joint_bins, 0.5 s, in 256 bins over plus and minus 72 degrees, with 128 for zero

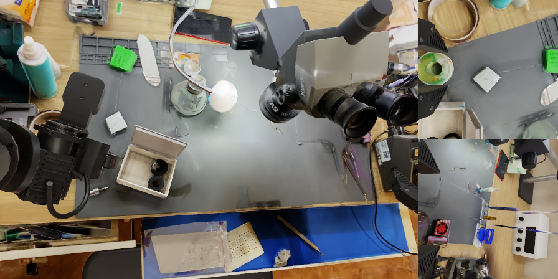R joints 93 -32 -47 -153 -49 9 4, 262 -341 177, 78 22 -59, 26 -97 -1, 100. L joints -43 79 -67 -128 111 45 46, 320 244 37, 23 -9 -97, -34 -94 0, 49. Camera 155 207 719, 26 -27 -93, -7 -96 26

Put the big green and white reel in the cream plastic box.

128 128 128 128 128 128 128 237 123 102 122 110 156 115 202 100
